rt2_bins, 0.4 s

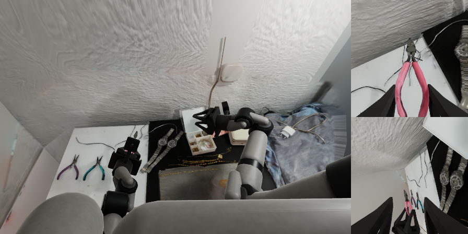R 538 -29 174, 47 81 -35, -18 -29 -94, 37. L 443 233 108, 92 1 -39, -14 -92 -37, 37. Base. Camera 64 59 680, 70 0 -72, -1 -100 0

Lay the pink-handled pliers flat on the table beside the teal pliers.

0 128 129 128 128 128 129 147 105 161 99 72 151 151 255 128 128 128
